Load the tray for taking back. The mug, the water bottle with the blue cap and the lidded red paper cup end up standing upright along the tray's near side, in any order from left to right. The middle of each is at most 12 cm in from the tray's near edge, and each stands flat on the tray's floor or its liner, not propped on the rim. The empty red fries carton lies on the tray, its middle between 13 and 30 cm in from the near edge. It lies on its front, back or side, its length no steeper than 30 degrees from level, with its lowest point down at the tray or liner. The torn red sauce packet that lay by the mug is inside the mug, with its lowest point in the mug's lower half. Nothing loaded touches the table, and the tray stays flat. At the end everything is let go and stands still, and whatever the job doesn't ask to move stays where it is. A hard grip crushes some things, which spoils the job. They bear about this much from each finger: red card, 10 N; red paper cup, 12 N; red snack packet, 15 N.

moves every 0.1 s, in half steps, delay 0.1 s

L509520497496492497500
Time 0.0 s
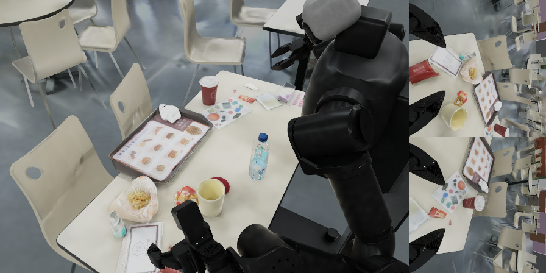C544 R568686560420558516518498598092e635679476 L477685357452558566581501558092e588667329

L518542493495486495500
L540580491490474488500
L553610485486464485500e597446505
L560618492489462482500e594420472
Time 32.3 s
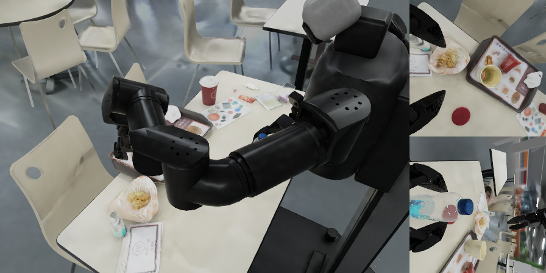C544 R546709448422537449445500583061e676658459 L453689422497594534600500508092e493606337

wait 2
R500474500
R500450500
R478408510502504502490
R458386521502508502490e490510512
R408412540503516507490e447552521
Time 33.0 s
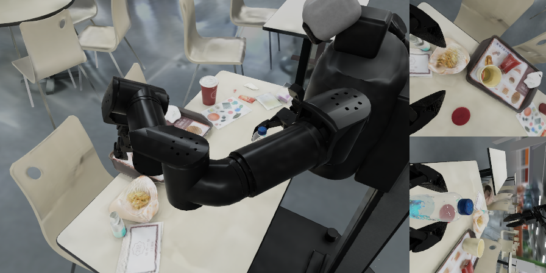C544 R544699449422539451447502585061e675659459 L453689422497594534600500508092e493606337

R374458557503524507490
R357482562501528506490
R355484560501528506490
R355486560501526504490e370560534
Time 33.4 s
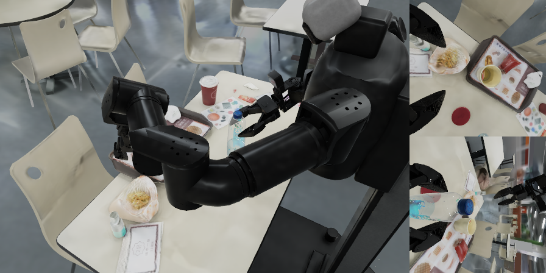C544 R521693461414539466463500593061e658671462 L453689422497594534600500508092e493606337

R355486560501526504490e371546540
R357488562501526504490
R357488560499526504490
R359490562499528504490
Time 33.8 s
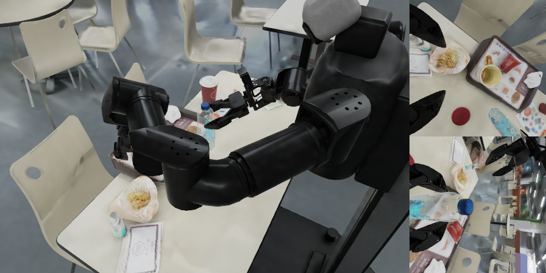C544 R490693476409539486485500599061e630680466 L453689422497594534600500508092e493606337

R359492562501528504490e373498518
R386518547502522502490e407492530
R412540539502516502490
R454558518500508500490
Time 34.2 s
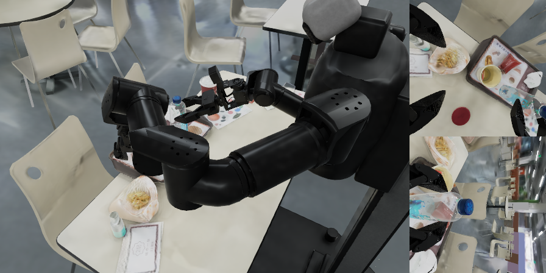C544 R468696486407537501501499600061e612680468 L453689422497594534600500508092e493606337

R481558505e497498526
R496542499e508498534
R499528504
R496506501500500502532
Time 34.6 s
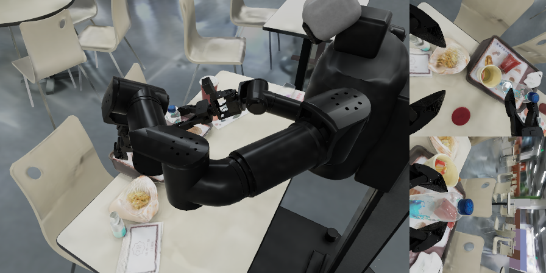C544 R465707487408538503503499600061e610680472 L453689422497594534600500508092e493606337

R496498499500500502532
R498498500500500500529e505496529
R500498502500500500514e505496529
hold
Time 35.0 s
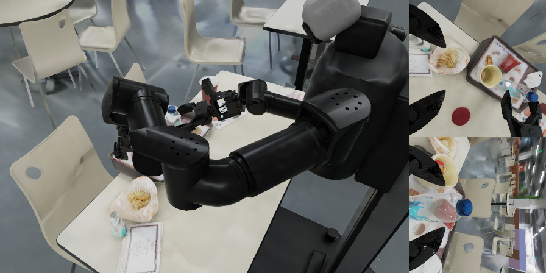C544 R464707487407537503503500600093e610680475 L453689422497594534600500508092e493606337

hold
hold
hold
hold
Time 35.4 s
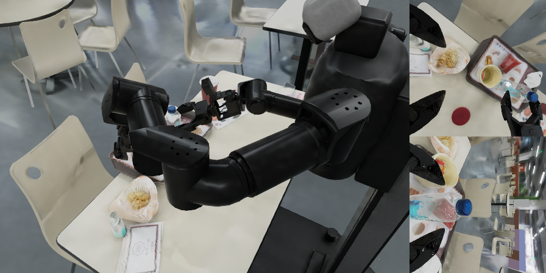C544 R464707487407537503503500600093e610679476 L453689422497594534600500508092e493606337

hold
hold
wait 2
R525496498
R549490499
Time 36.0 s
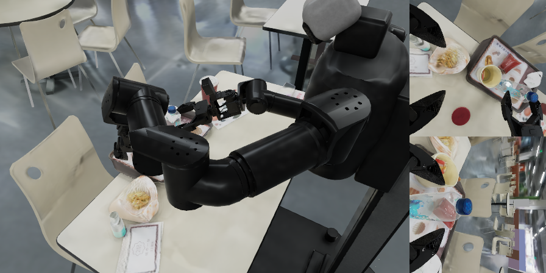C544 R465706487407537503503499600093e612679476 L453689422497594534600500508092e493606337

R596486499
R628478502e628494523
R636490536500508500500e636484526
R626500571500512500500
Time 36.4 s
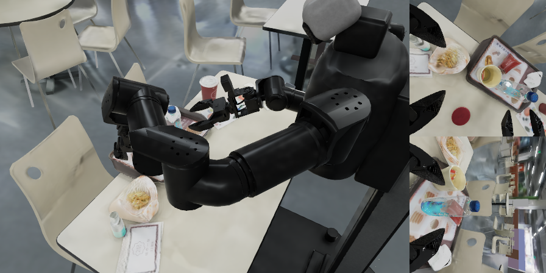C544 R484703488407536503503500600093e629679478 L453689422497594534600500508092e493606337

R598516609500518500500
R574526631500522500500
R564534641500524500500
R564538641500524500500
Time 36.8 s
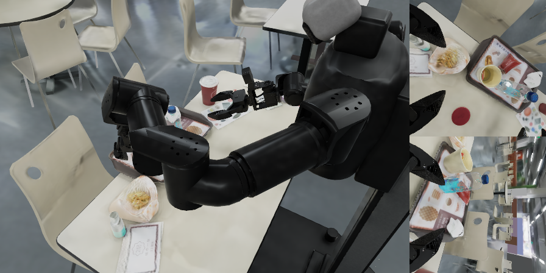C544 R501705509408535515516500599093e645676480 L453689422497594534600500508092e493606337

R564542641500524498500e514496490
R562544641500524498500e503500492
R557544634500524500500
R555548626500524500500
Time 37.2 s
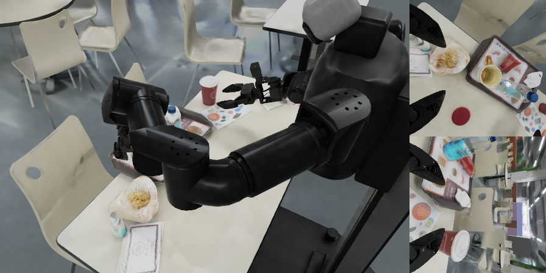C544 R513712537411535530532500595093e648675480 L453689422497594534600500508092e493606337

R545542601500520500500
R536538582500514500500
R525526555500510502500
R517520540500508500500
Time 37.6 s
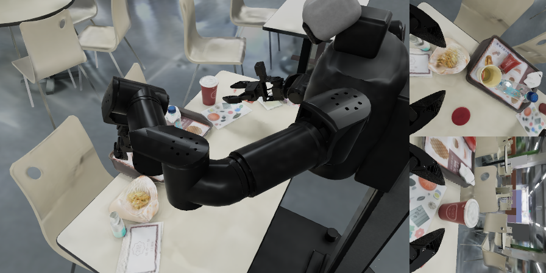C544 R522721558416534541544499590093e646675481 L453689422497594534600500508092e493606337

R507510518
R503502507
hold
hold
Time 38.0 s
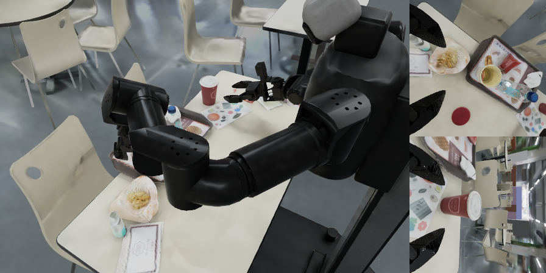C544 R523722560416534543545499589093e644676482 L453689422497594534600500508092e493606337

R478508510
R456514519
R428516528
R412518535498498502500
R417510534498498502495
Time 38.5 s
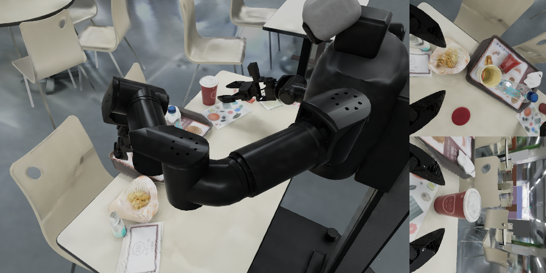C544 R514725564416534543545499589093e635677485 L453689422497594534600500508092e493606337

R428502530500498500495
R447502521500498500495
R459500515
R481502507500500500494
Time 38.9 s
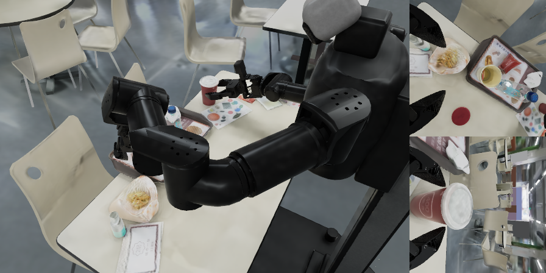C544 R501726570416534542544500590087e622676491 L453689422497594534600500508092e493606337

R492500501500500500494
R498504498500500500494e506496511
R498504498500500500494e506496511
R500502498500500498494
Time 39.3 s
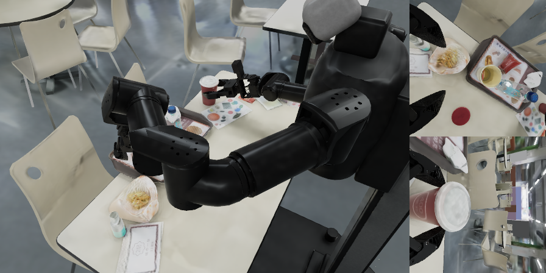C544 R499726571416534542545500589081e620675493 L453689422497594534600500508092e493606337

R500502498500500500494
R500498500500500502494
R502504500500500500495
hold
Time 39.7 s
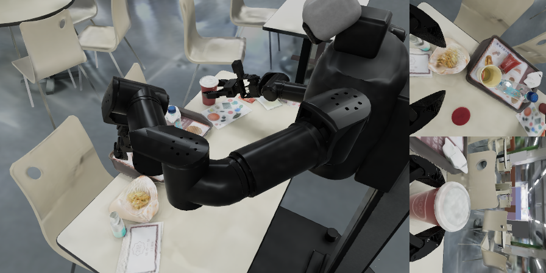C544 R499726571416533542545500589076e620675493 L453689422497594534600500508092e493606337

hold
R502504500500500498507
hold
hold
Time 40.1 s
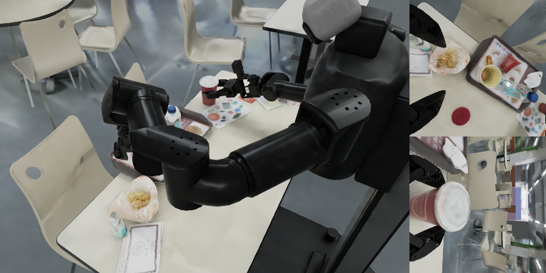C544 R499726571416534542544500590076e621675494 L453689422497594534600500508092e493606337

hold
R500478500
R500452500
R497420495
R491402492
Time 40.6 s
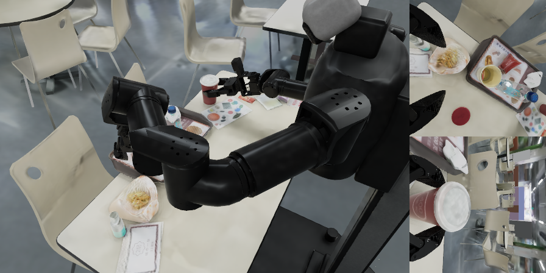C544 R500722570417536542545499589076e623675494 L453689422497594534600500508092e493606337

R488420488
R488442488
R494470491
R496480499
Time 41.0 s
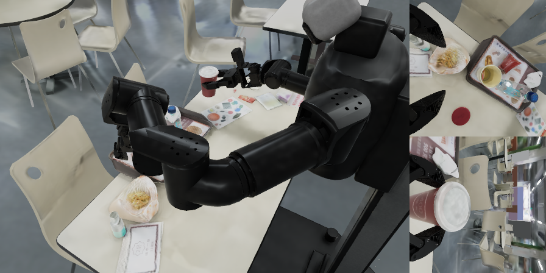C544 R499711568416536542545499590076e626675494 L453689422497594534600500508092e493606337

R498490502
R498490502
R498488502
R498488502
R498490502
R498494502
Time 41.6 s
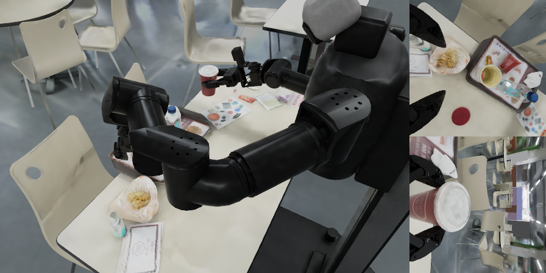C544 R498709568416535542545499590076e626675494 L453689422497594534600500508092e493606337

hold
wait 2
R490496478500494502500
R481494456499490504500
R467500411500482502500
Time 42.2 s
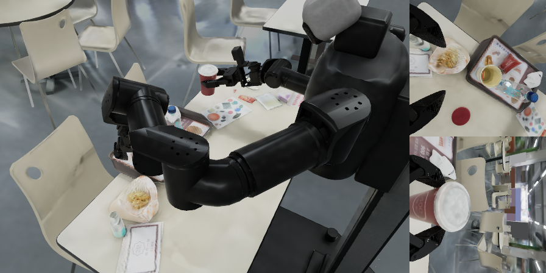C544 R497708566415533540543500590076e626675494 L453689422497594534600500508092e493606337

R457506379498474500500
R450508357498470500500
R450506357500470500500
R449510355500470500500
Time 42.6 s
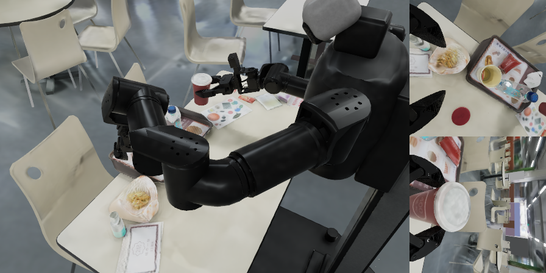C544 R489708543409533525527500596076e627676492 L453689422497594534600500508092e493606337

R450510359500470500500
R459532387500476500500
R468554415500482500500
R487572457499492496500
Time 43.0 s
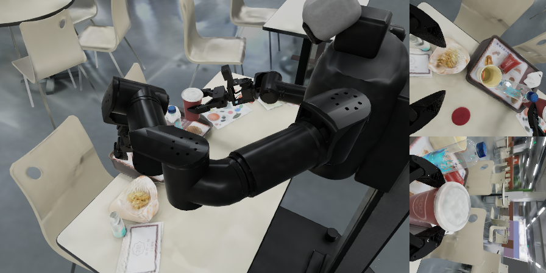C544 R480711519406532508509500600076e624677489 L453689422497594534600500508092e493606337

R495566481
R499546496
R501534494
R501518496500498500517
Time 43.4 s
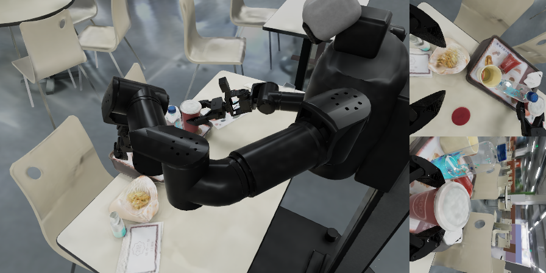C544 R479723515406533506507500600076e621677487 L453689422497594534600500508092e493606337

R499510496500498500517e500494514
R498504498500500500514e501494514
R500504498500500498506
R501506496
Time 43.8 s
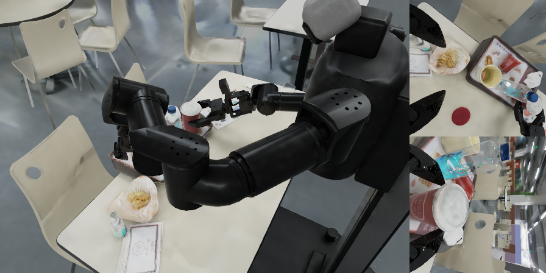C544 R479723515406533506506500600092e621677489 L453689422497594534600500508092e493606337

hold
hold
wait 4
R518496499
R537494498
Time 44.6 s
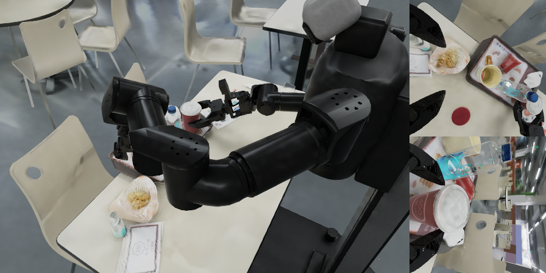C544 R479723514406533505506500600093e624677489 L453689422497594534600500508092e493606337

R578488498
R604484496
R613478496501500496500
R605470494501500492500
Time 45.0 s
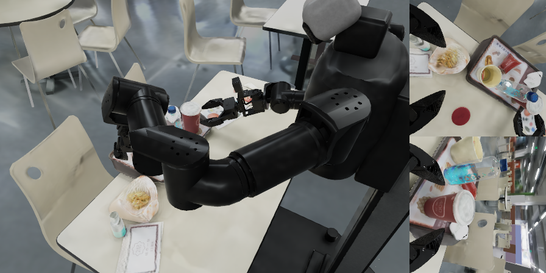C544 R494721514406534505506500600093e636675489 L453689422497594534600500508092e493606337

R582462496501500492500
R564464495501500492500e562476495
R543472497e540484491
R531480499
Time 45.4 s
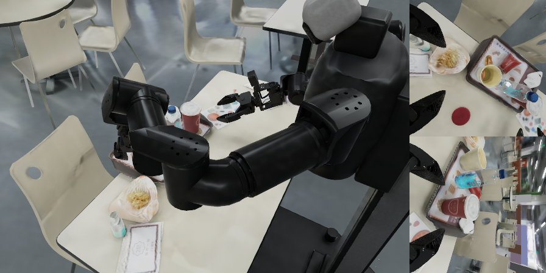C544 R509714513408539506506499600093e652670489 L453689422497594534600500508092e493606337

R516492501
R506498499
hold
hold
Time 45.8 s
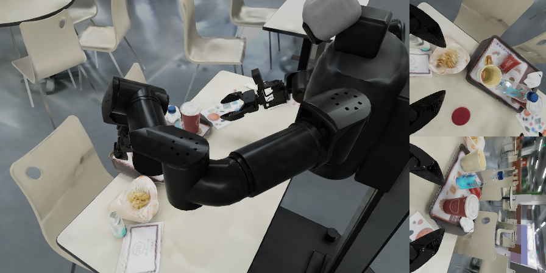C544 R512713513408539506506499600093e655669489 L453689422497594534600500508092e493606337

hold
hold
hold
hold
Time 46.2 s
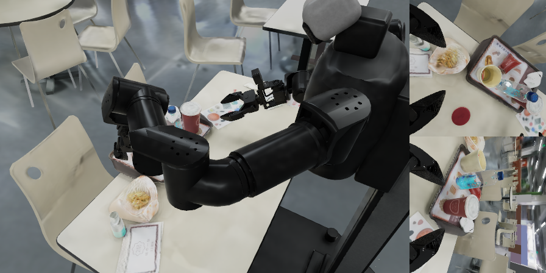C544 R512713513408539506506499600093e655669489 L453689422497594534600500508092e493606337

hold
hold
hold
hold
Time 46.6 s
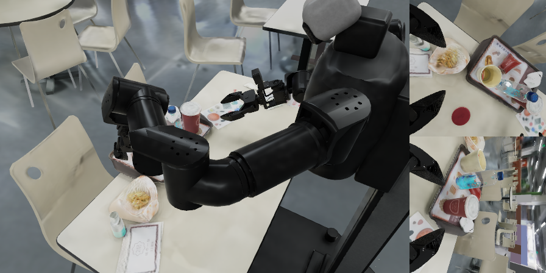C544 R512713513408539506506499600093e655669489 L453689422497594534600500508092e493606337

hold
hold
hold
hold
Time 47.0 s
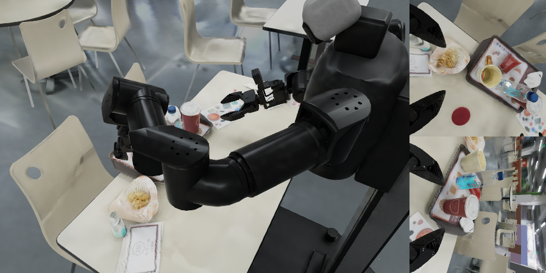C544 R512713513408539506506499600093e655669489 L453689422497594534600500508092e493606337

done
